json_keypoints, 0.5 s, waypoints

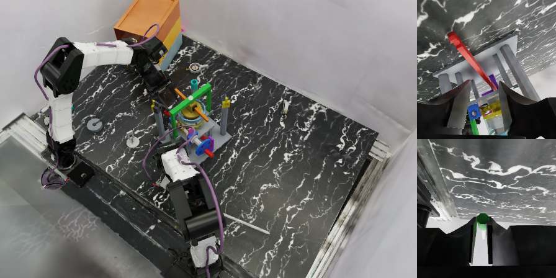R 146 -188 73, 5 -36 -93, 98 20 -3, 16. L 385 153 88, 20 -40 -89, 86 -37 36, 43. Camera -167 -423 1105, 42 31 -85, 60 -80 1
{"right": {"points": [140.6, -145.3, 185.1, 128.8, -191.9, 73.7, 163.7, -184.7, 72.7]}, "left": {"points": [361.0, 201.6, 195.0, 411.7, 141.4, 99.0, 357.5, 164.9, 76.5]}}

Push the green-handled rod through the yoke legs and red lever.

{"right": {"points": [61.6, -21.5, 163.2, 81.5, -58.5, 50.3, 94.9, -43.7, 49.6]}, "left": {"points": [374.6, 180.6, 180.1, 401.5, 146.5, 64.0, 339.7, 155.1, 63.9]}}
